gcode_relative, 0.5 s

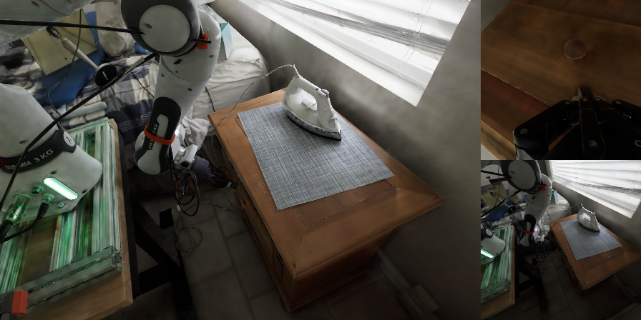R 378 -12 151, 68 -47 -56, 20 86 -48, 0. Camera 280 -503 815, 18 65 -74, 91 -39 -12

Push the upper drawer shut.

G91 G1 X15.2 Y-0.3 Z-0.4 A0.1 B-2.8 C0.3 S0.0
